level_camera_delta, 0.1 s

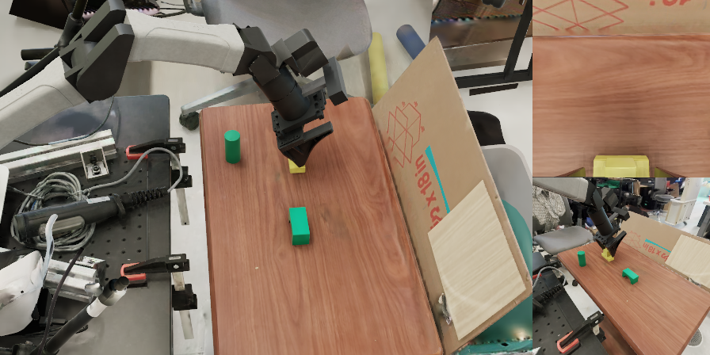R 58 974 955, 49 87 4, 8 0 -100, 70. Camera 1009, 0 74 67, 100 0 0

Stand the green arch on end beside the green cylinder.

R507476503502500495504
